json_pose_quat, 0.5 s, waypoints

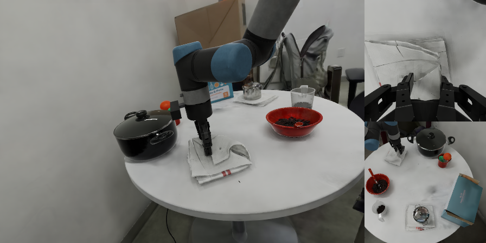R 585 137 53, -1 0 -100, 82 -58 -1, 39. Camera 221 449 361, 76 -51 -40, -62 -75 -22
{"arm": {"position": [0.585, 0.137, 0.053], "rotation": [0.002, -0.888, -0.460, 0.004], "gripper": 0.039}}

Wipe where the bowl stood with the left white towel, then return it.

{"arm": {"position": [0.581, 0.144, 0.056], "rotation": [0.000, -0.889, -0.458, 0.001], "gripper": 0.057}}
